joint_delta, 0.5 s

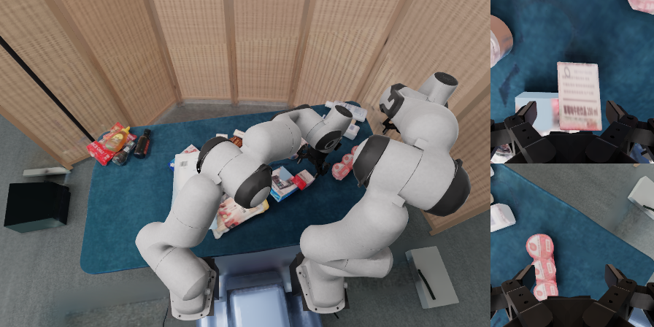R joints -18 4 -19 -122 3 125 -30, 440 -580 229, 1 2 -100, -81 -59 -2, 85. L joints -46 39 -7 -87 6 109 -50, 393 -244 104, -16 24 -96, -77 -64 -3, 85. Camera -165 31 1162, 49 -1 -87, -4 -100 -2

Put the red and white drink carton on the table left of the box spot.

R500482500480479506497499 L499497499496476503497501
